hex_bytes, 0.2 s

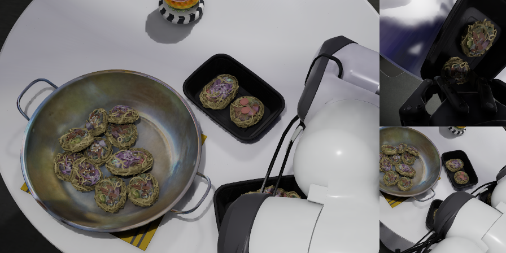R 371 1059 551, 5 100 -2, -3 2 100, 53. Camera 1105, 0 88 47, 100 0 0

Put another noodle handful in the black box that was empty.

803809829800800800DB0
